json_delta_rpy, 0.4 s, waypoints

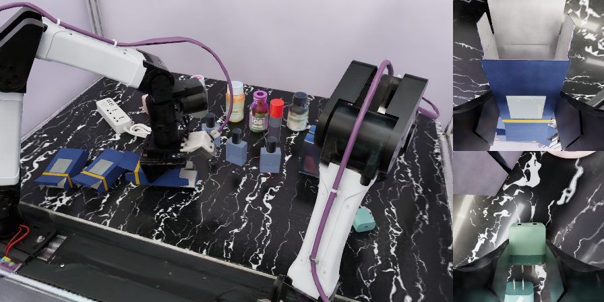R 408 -332 37, 48 35 -81, 56 -83 -2, 41. L 252 94 54, 2 -3 -100, -95 -32 -1, 62. Camera -305 -324 651, 72 31 -63, 40 -92 0

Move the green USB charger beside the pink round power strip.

{"right": {"position": {"x": 18.5, "y": -3.1, "z": 3.6}, "rotation": {"roll": 0.7, "pitch": -2.8, "yaw": 1.5}, "grip": 0.40}, "left": {"position": {"x": -0.8, "y": -6.2, "z": -2.2}, "rotation": {"roll": -1.9, "pitch": 0.6, "yaw": -21.9}, "grip": 0.65}}
